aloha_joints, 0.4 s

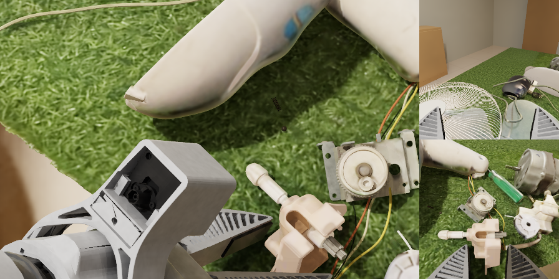R joints -3 -49 -59 -87 43 -43 11, 708 -186 29, 60 29 -75, 64 -74 22, 50. L joints 126 -14 -6 -164 3 16 -16, 345 259 194, 94 0 -34, 1 -100 1, 119. Camera 666 -386 796, -1 35 -94, 100 0 -1
[2.198, -0.250, -0.099, -2.855, 0.053, 0.282, -0.279, 0.99, -0.047, -0.856, -1.027, -1.514, 0.751, -0.750, 0.188, 0.41]

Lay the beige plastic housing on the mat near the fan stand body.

[2.198, -0.250, -0.099, -2.855, 0.053, 0.282, -0.279, 0.99, -0.033, -0.889, -1.004, -1.580, 0.775, -0.802, 0.180, 0.42]
